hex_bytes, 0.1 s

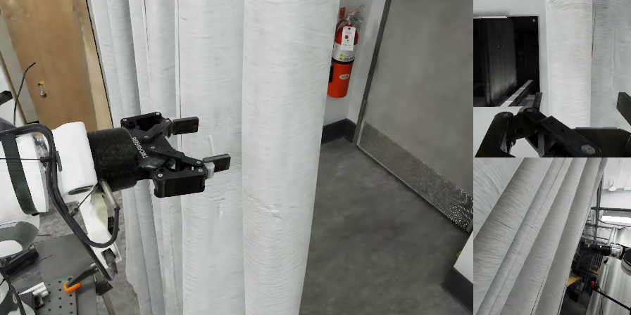R -32 343 450, 86 17 48, -48 -1 88, 88. Camera 962, 0 64 77, 100 0 0

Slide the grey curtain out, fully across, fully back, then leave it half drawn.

800800805800800800000
